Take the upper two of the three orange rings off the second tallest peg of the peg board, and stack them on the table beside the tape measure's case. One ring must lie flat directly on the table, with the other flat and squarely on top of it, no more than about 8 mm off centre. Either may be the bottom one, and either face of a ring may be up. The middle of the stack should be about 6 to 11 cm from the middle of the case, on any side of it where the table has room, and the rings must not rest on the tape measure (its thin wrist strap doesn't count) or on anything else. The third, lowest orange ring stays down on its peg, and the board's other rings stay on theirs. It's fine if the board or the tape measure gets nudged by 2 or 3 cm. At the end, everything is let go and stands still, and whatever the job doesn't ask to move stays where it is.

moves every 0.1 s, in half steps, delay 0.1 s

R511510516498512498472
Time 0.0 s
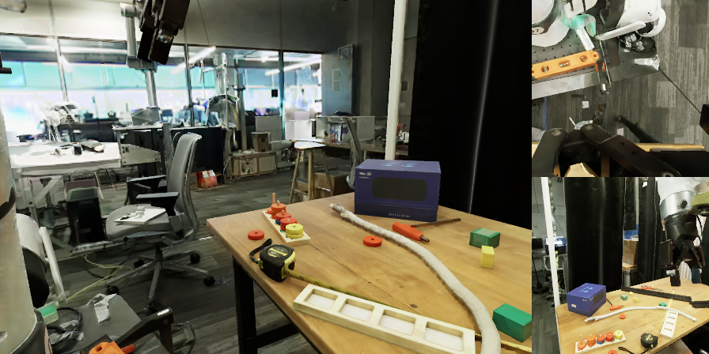C512 R459484367464593496449484585081e410422276

R521520533496522496472
R534534555494538494475
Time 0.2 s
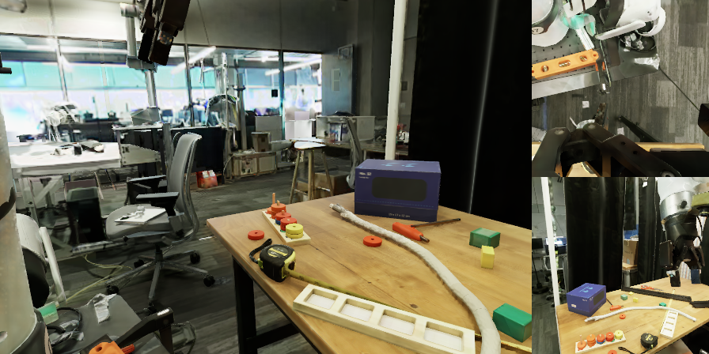C512 R460484368465593497451484585074e411422276

R543542568492546494484
R536536557492538496494
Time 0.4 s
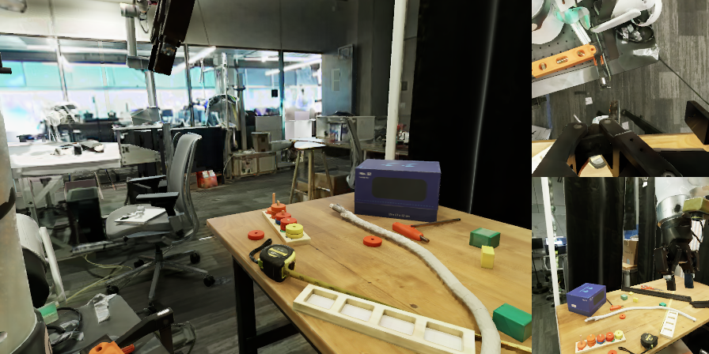C512 R462487371467594499458486590056e411421278

R538536561492540496500
R543536566492546496500
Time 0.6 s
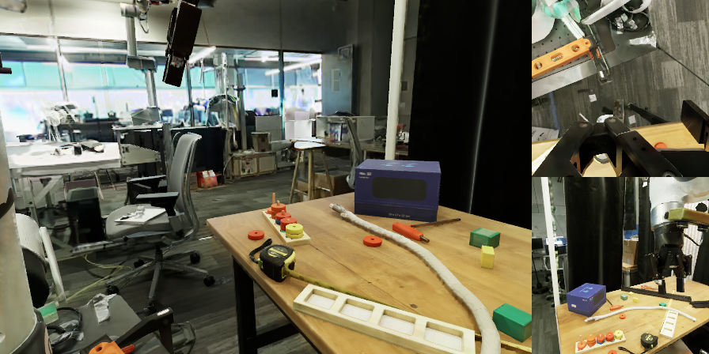C512 R465490375468595500466489593053e412419282

R532526557494538496500
R536528561494540496500
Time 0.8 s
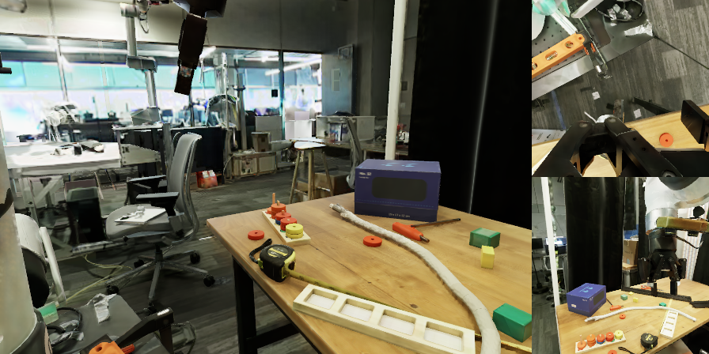C512 R468493379470595501475491596053e414418285

R541530566494546496500
R534522557496538496500
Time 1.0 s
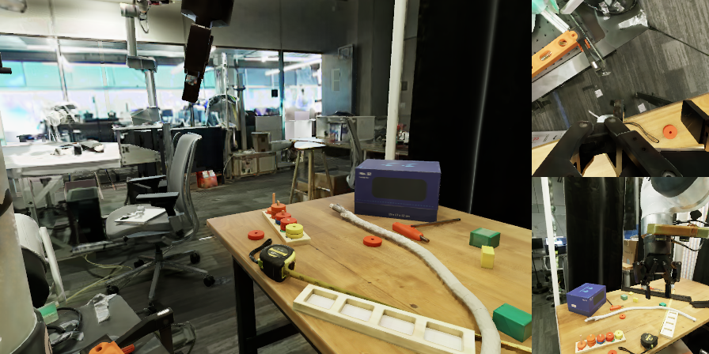C512 R470496383472596503484493598053e415417288

R537528563494540498500
R543532568494546496500
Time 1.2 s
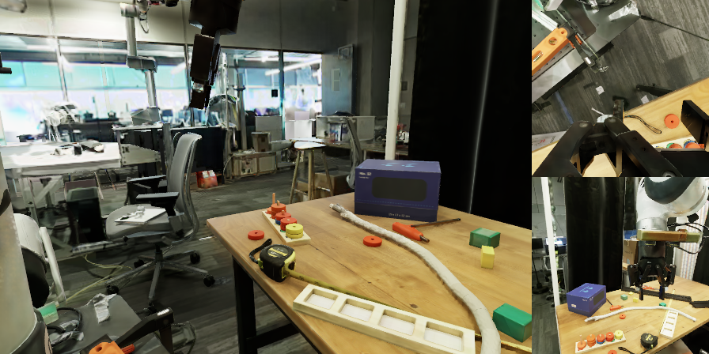C512 R472498387473596504494494600053e416416291

R534524559494538498500
R537530565494540498500
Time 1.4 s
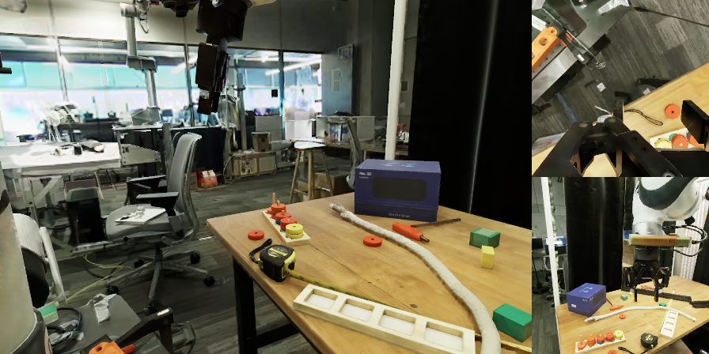C512 R475501391476597505504496600053e418415294

R541534570494546496500
R534526559494538498500
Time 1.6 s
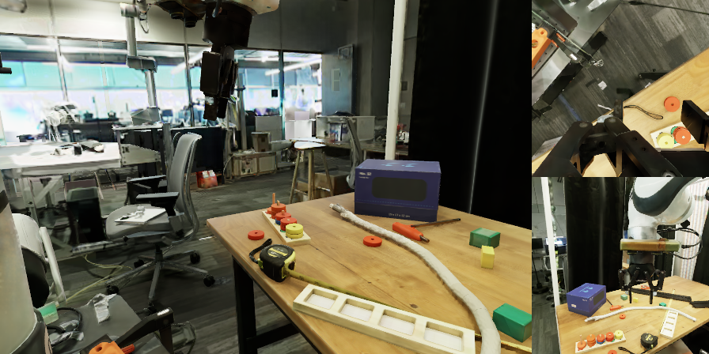C512 R477503394477597506513497599053e420414297

R539530563494540498500
R545534568492544496500
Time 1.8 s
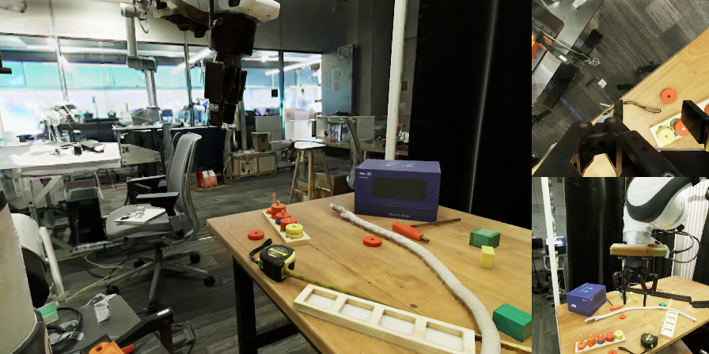C512 R479506399479598507522498597053e423413301

R540528556494536496500
R542534560492538496500
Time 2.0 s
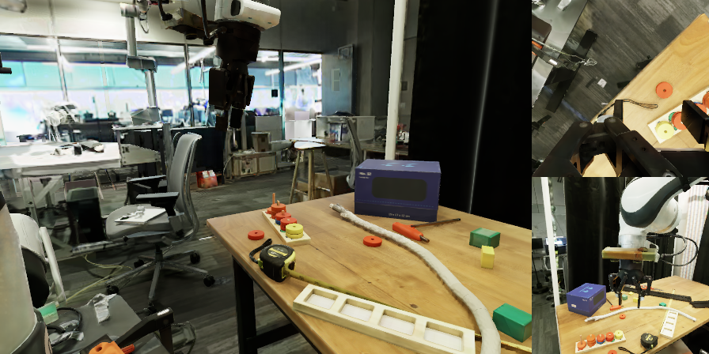C512 R482509403481598508532499595053e426413304

R549538564492544494500
R542530552492536494500
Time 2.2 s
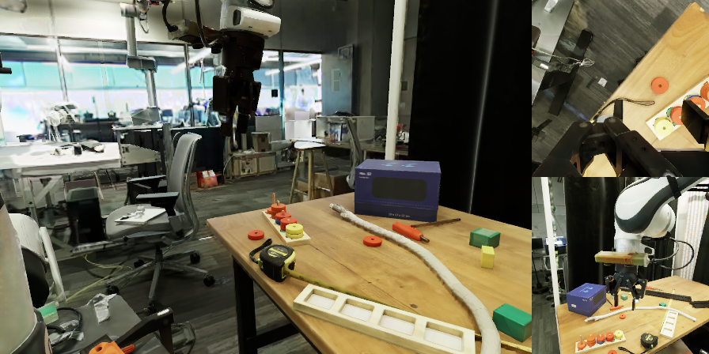C512 R484511407483598508541500591053e429412307

R542536558492538496500
R547540564492544494500
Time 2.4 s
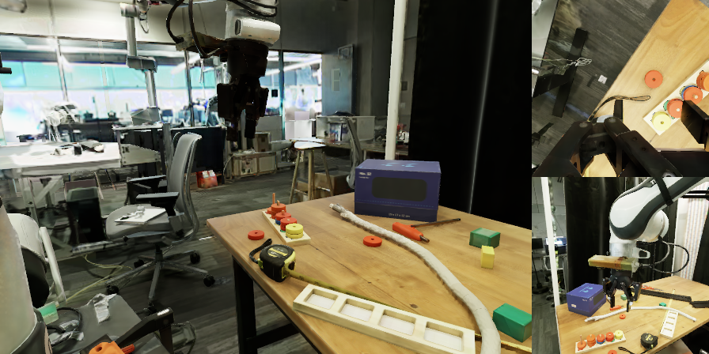C512 R487514410485599508549501587053e433412311

R540532556494536496500
R541538562494538496500
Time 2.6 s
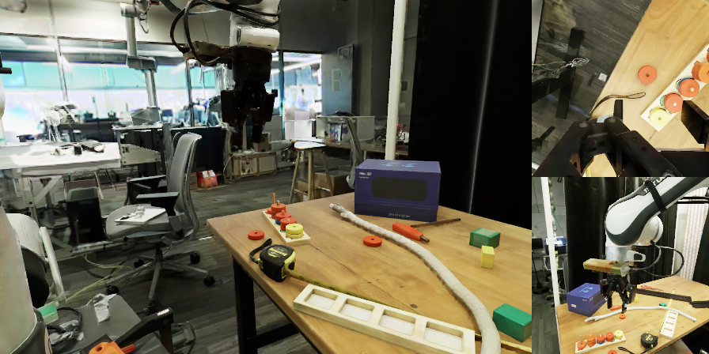C512 R490517414488599507557501582053e437412314

R547542566492544496500
R540532556494536496500
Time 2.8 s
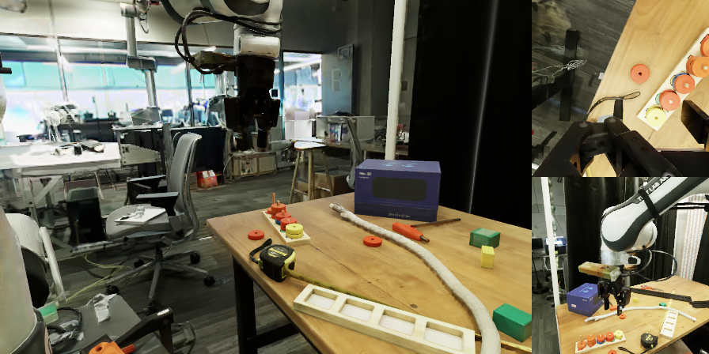C512 R492520417490599506565502576053e441413317

R541540562494540496500
R545544568494544496500
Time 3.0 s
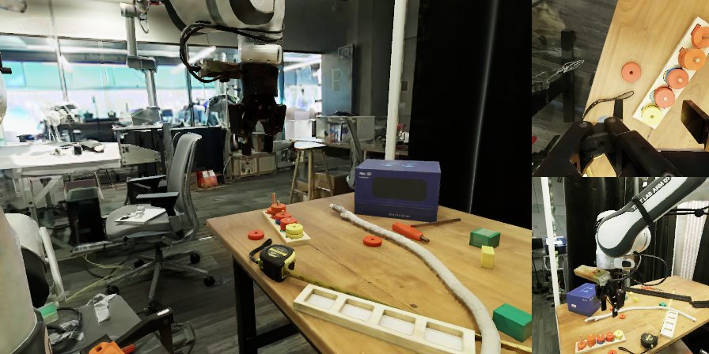C512 R495523421492600505572502570053e446413320

R538534557496536496500
R536538561496536498500
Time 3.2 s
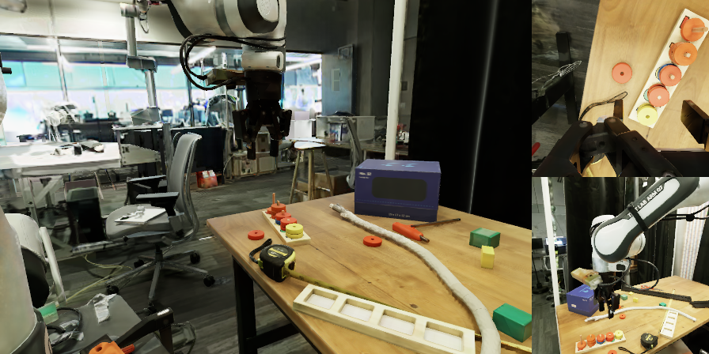C512 R497526424495600504578502562053e451415323

R534538561496536498500
R532536561496536496500
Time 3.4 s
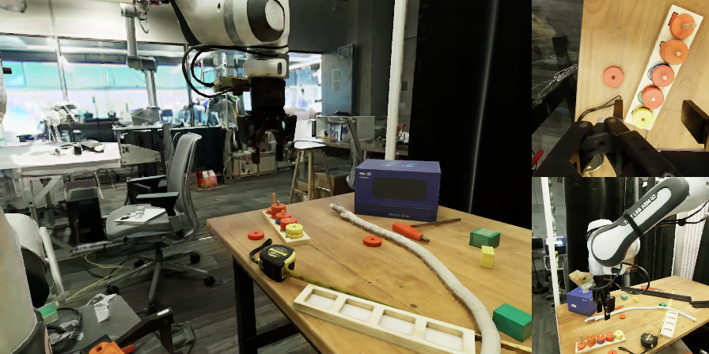C512 R500529427496600503583502556053e456416326

R524528549498526498500
R524524543498524498500
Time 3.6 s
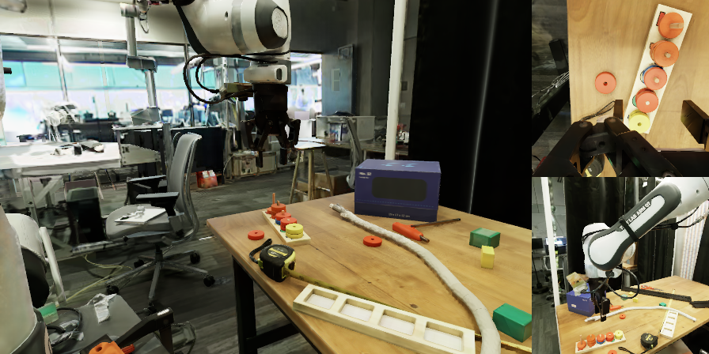C512 R502531431497600502587501549053e460418328

R524520537498522498500
R523518533498520496500
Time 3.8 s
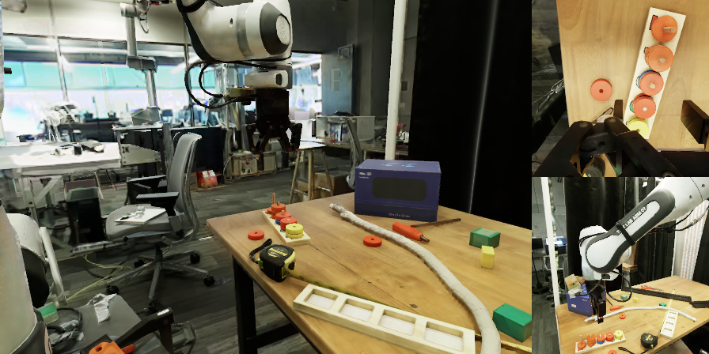C512 R503533433497600502590502544053e463419330

R521516529498518498500
R519514527498516498500
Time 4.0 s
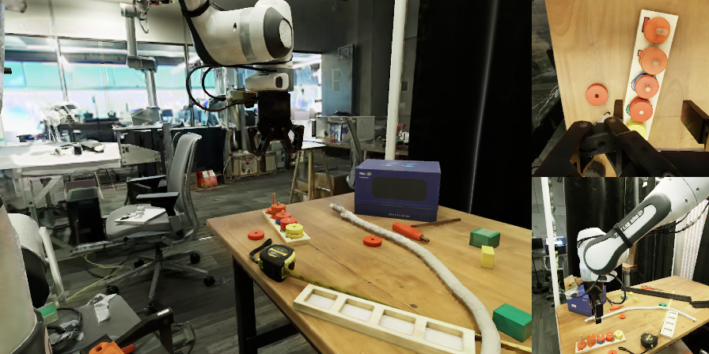C512 R504535435498600501592501540053e465421332

R519512523498514498500
R519512523498514496500
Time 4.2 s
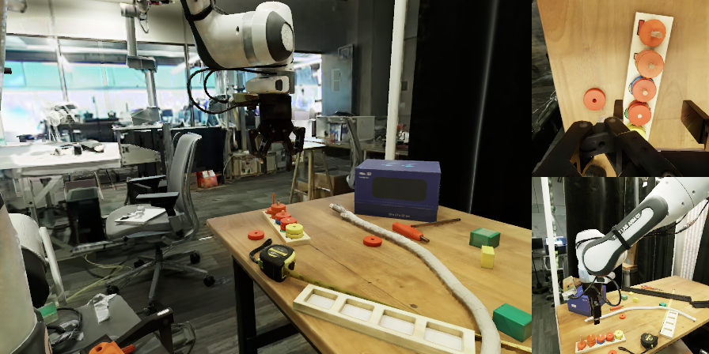C512 R505536436498600501593501537053e467422333

R519512521498514496500
R517510517498512498500
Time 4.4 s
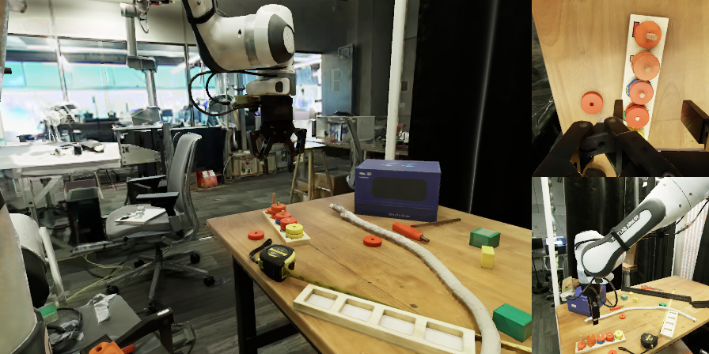C512 R505537437499600501594500534053e468423334

R513506514498508498500
R512502510
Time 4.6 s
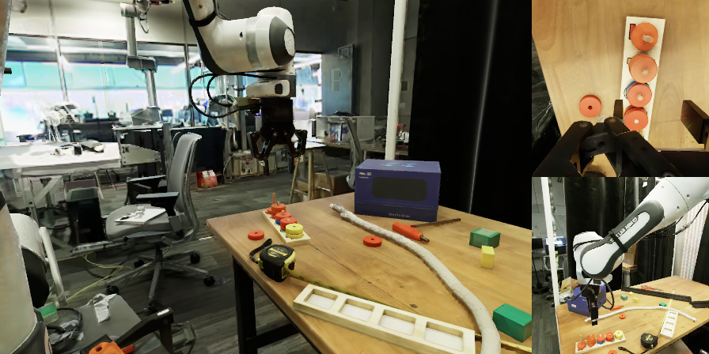C512 R506538438499600501595500532053e468423335

R510500508
R510498506
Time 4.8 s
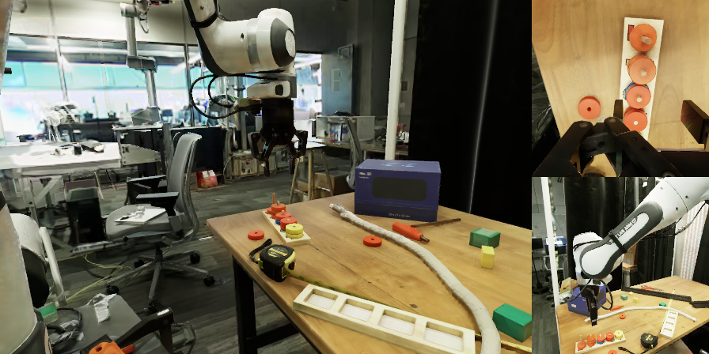C512 R506538438499600501595500532053e469424336

R508498506
R506498504
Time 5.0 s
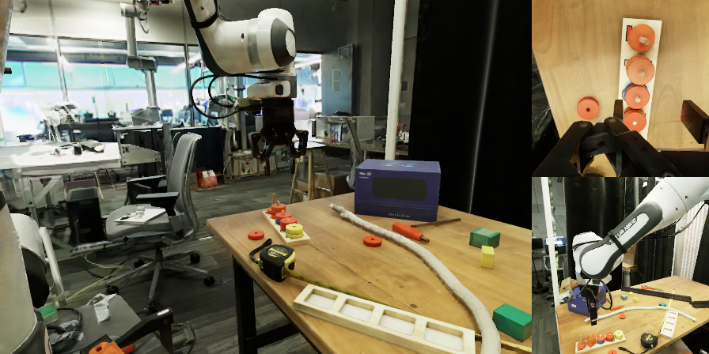C512 R507538439500600501595500531053e469424336

hold
hold
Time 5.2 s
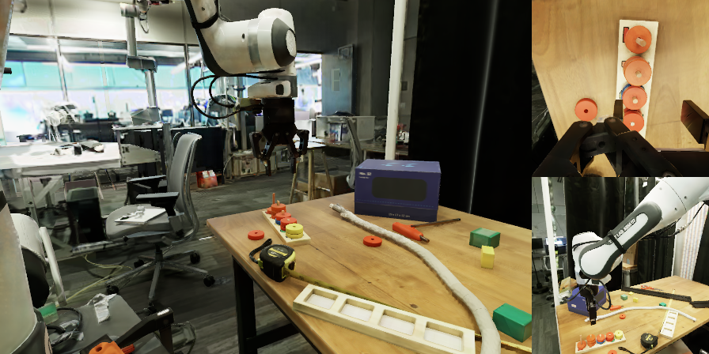C512 R507538439500600501595499531053e469424336

hold
hold
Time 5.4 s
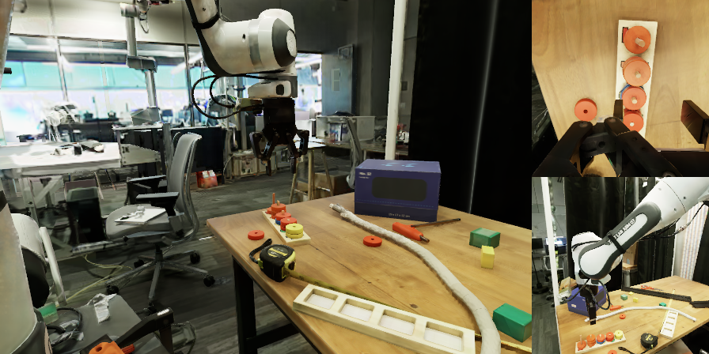C512 R507538440500600500595500530053e469424336

hold
hold
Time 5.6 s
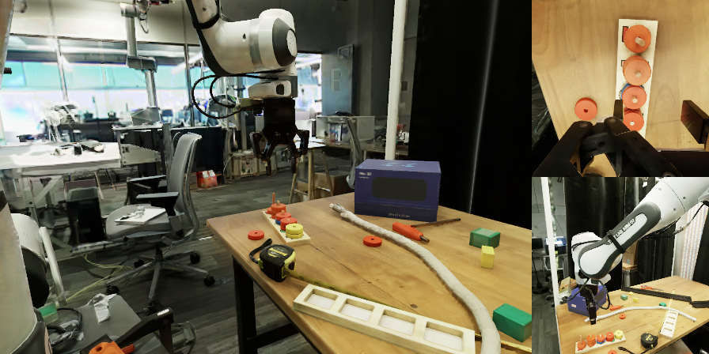C512 R507538439500600500595500530053e469424336

hold
R494524506500502500500
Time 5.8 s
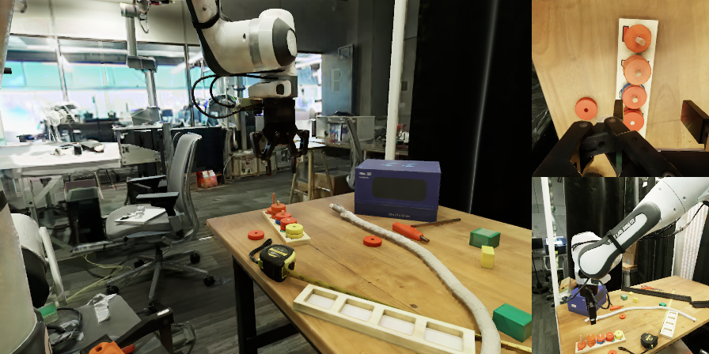C512 R507538439500600500595500530053e469424337

R491548514500504500500
R489576518500506500500
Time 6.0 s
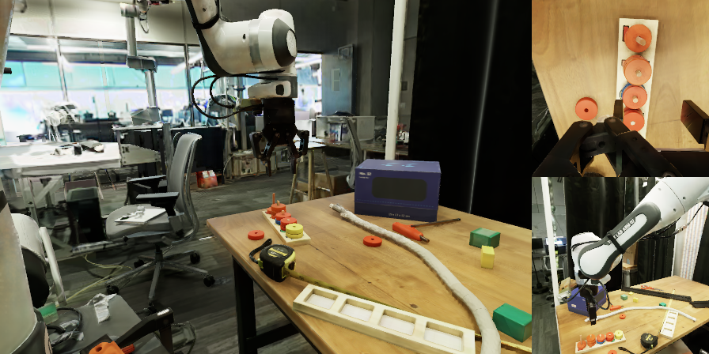C512 R507539439500600499595500530053e470425337

R491586522502506502500
R495584524506506502500
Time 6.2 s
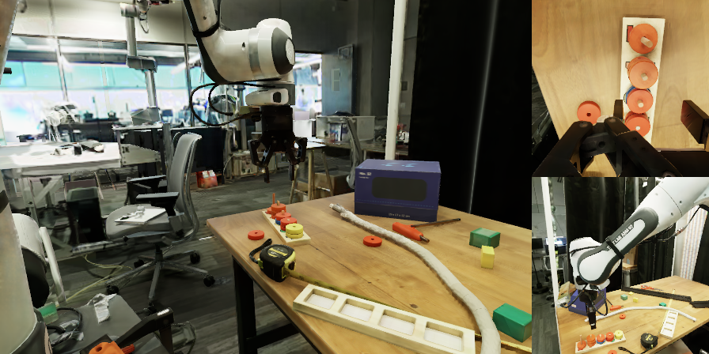C512 R506544439500600497596500528053e471426339

R501562522506506500500
R503548520508504500500
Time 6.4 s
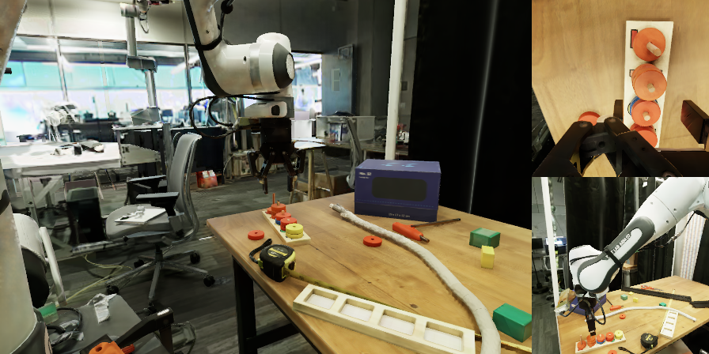C512 R505550440499600497596501527053e473429342

R505538518508502498500
R503532516508500498500e495510520
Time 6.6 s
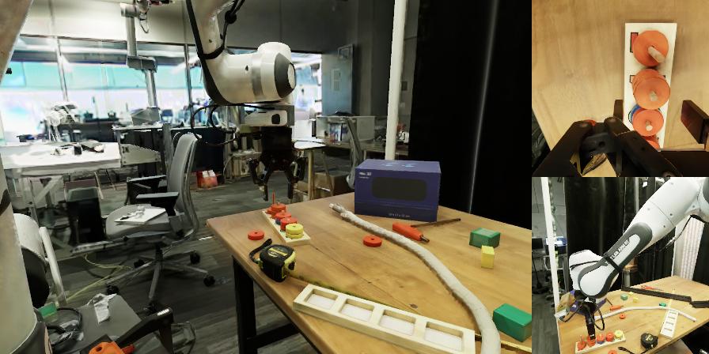C512 R505554440499600497597501526053e474430343

R503530514506500498500e491508520
R499526514506500500500
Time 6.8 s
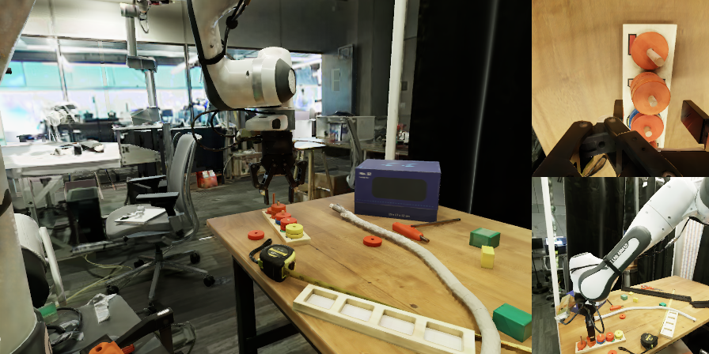C512 R506557440500600497597501526053e474431345

R497518514508500502500
R497516514508500504500
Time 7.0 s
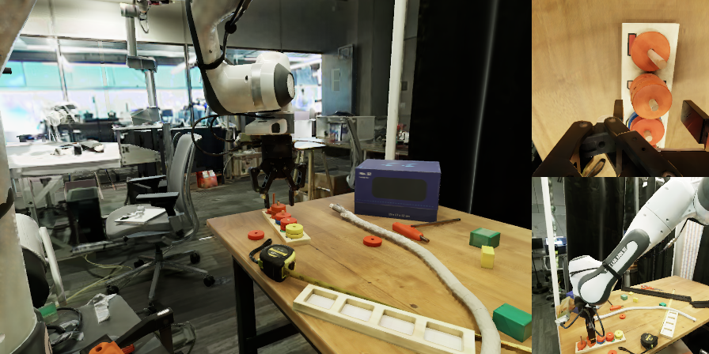C512 R506559440501600496596500526053e474432346

R499516514508502504500
R498518512508502504500
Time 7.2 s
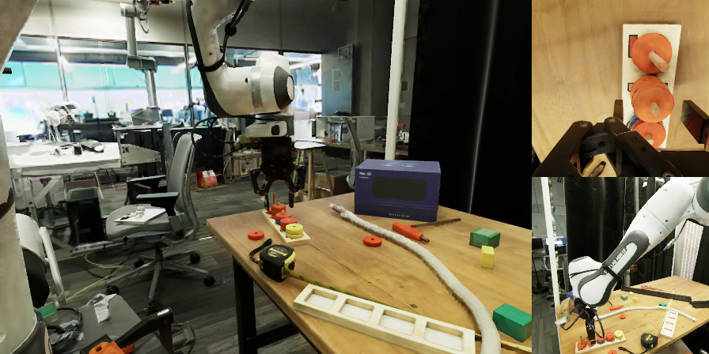C512 R506560441501600496596500526053e474432346

R499518514508500504500e490504512
R497512514508500502500e490502510
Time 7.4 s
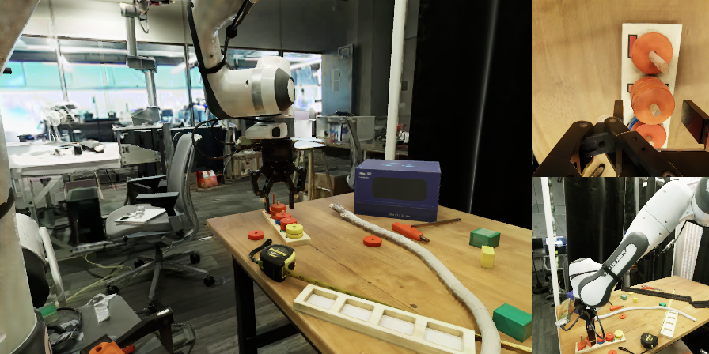C512 R506561440501600496597500526053e474433347

R495506514508500502500
R495502514508498504500
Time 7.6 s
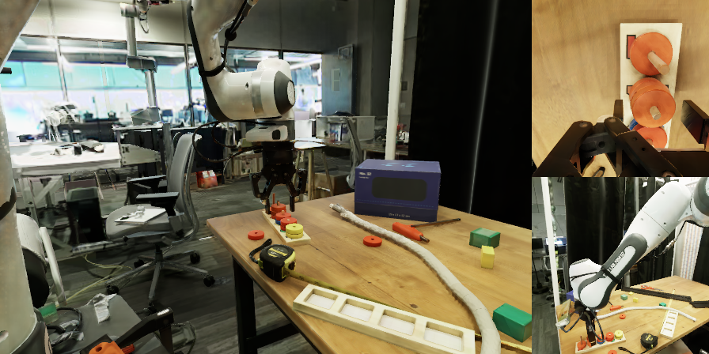C512 R506562440501600496597500525053e473433348

R498500512510498504500
R500500512508498504500
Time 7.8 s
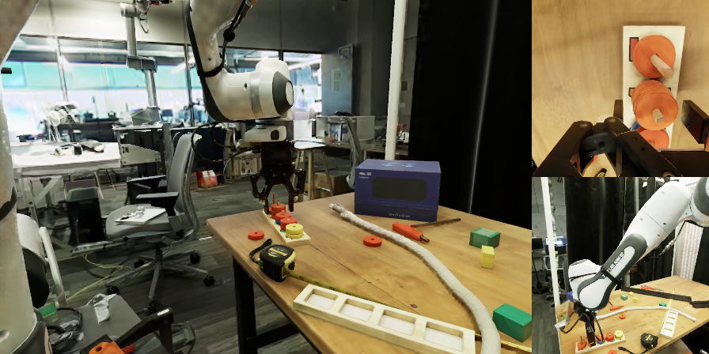C512 R505562441501600496597500525053e473433348

R498500508506498502500
R496502502
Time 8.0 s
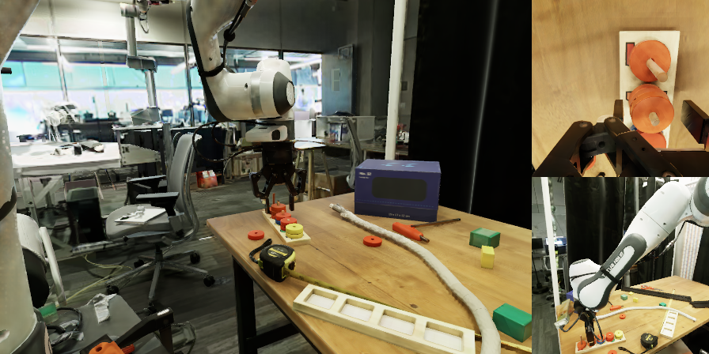C512 R506562442501600498597500525053e473433348

R496502500
R496502496
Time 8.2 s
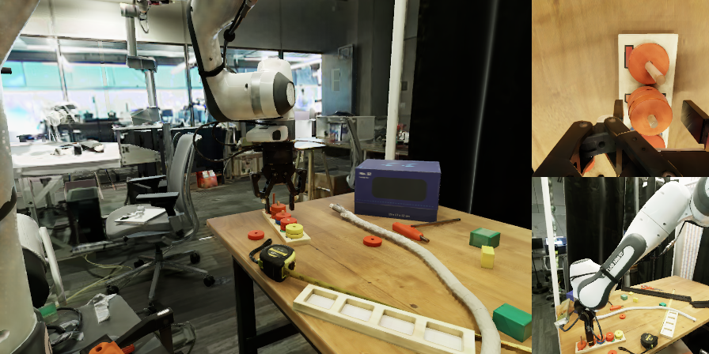C512 R506562443500600499597500525053e473433348

R498502496
hold
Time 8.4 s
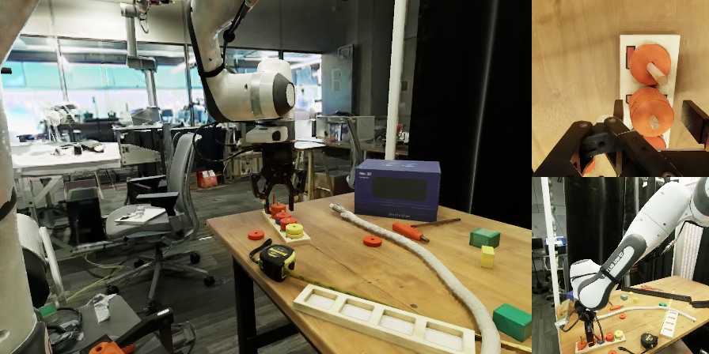C512 R505562443500600500597500526053e473433348

hold
hold
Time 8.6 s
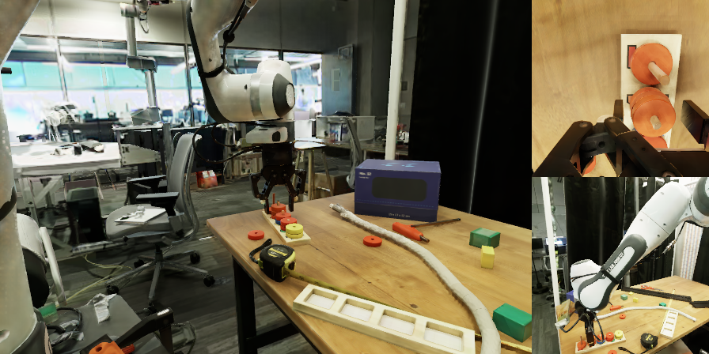C512 R505562442500600500597500526053e473433348

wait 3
R500494498
R498490496
R498490496
R498490496
R500492496
R498492496
R498492496
R498494496
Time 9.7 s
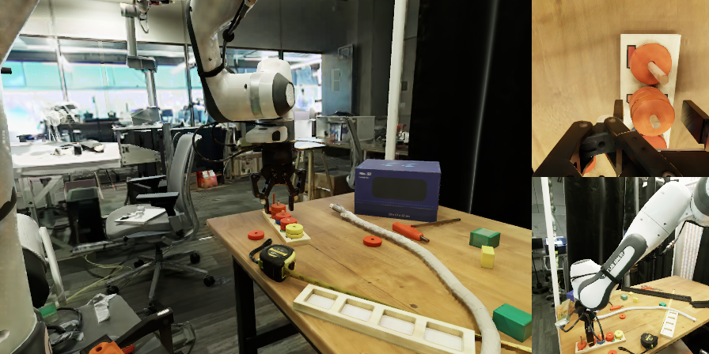C512 R505562442500600500597500526053e473433348

R498496496
hold
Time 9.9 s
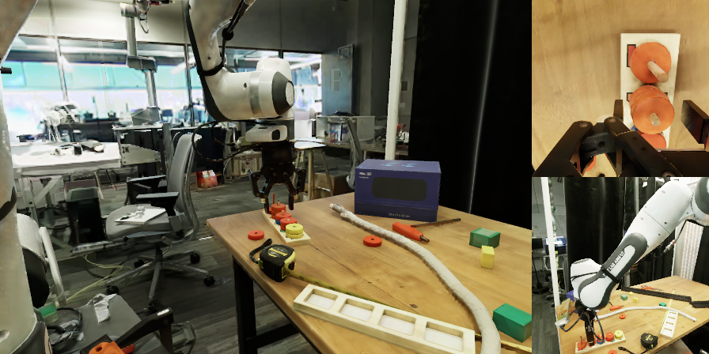C512 R505561442501600500597499526053e472432348

hold
R500502498500500502460
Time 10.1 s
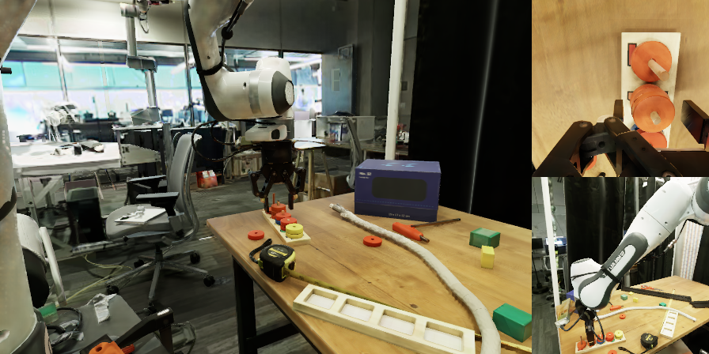C512 R505561442501600500597499526053e472432347

R500502500500500502460
R500500500500500502460
